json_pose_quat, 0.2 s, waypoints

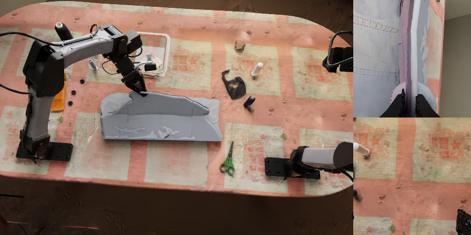R 273 -506 304, 44 2 -90, 2 -100 -2, 94. L 223 106 108, -61 -58 -54, -61 -10 79, 9. Camera -168 -28 945, 34 1 -94, 7 -100 2
{"right": {"position": [0.273, -0.506, 0.304], "rotation": [0.009, -0.974, -0.006, -0.227], "gripper": 0.094}, "left": {"position": [0.223, 0.106, 0.108], "rotation": [0.466, 0.733, -0.483, -0.106], "gripper": 0.009}}

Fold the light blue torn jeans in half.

{"right": {"position": [0.273, -0.505, 0.305]}, "left": {"position": [0.218, 0.093, 0.100], "rotation": [0.518, 0.703, -0.468, -0.138], "gripper": 0.022}}
